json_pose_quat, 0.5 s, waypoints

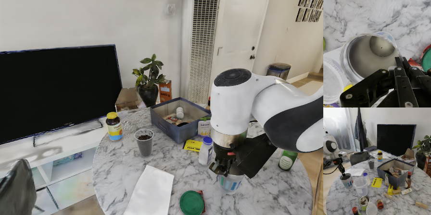R 386 204 156, -2 -22 -98, 13 97 -22, 5. Camera 264 596 583, 65 -61 -46, -69 -72 -2
{"arm": {"position": [0.386, 0.204, 0.156], "rotation": [0.002, -0.065, -0.992, 0.109], "gripper": 0.005}}

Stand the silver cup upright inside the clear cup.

{"arm": {"position": [0.404, 0.143, 0.293], "rotation": [0.011, -0.087, -0.991, 0.104], "gripper": 0.000}}
